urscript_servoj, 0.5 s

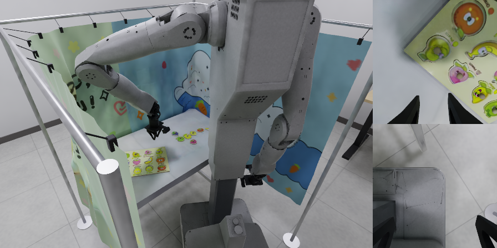R joints 22 0 0 39 0 6 0, 85 -210 -210, 39 0 -92, 0 -100 0, 89. L joints 16 72 -76 -103 -38 7 42, 251 383 116, 0 0 -100, -77 64 0, 32. Torso joints -52. Base. Head 17 69. Camera -868 326 968, 82 -10 -56, -12 -99 0
servoj([0.3846, 0.0054, 0.0070, 0.6794, -0.0065, 0.1031, -0.0058]) # right
rq_move(3) # right
servoj([0.2807, 1.2593, -1.3328, -1.8061, -0.6687, 0.1175, 0.7355]) # left
rq_move(165) # left
set_torso([-0.052])
set_base([0.000, 0.000, 0.0000])
set_head([0.3025, 1.2031])

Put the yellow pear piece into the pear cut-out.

halt
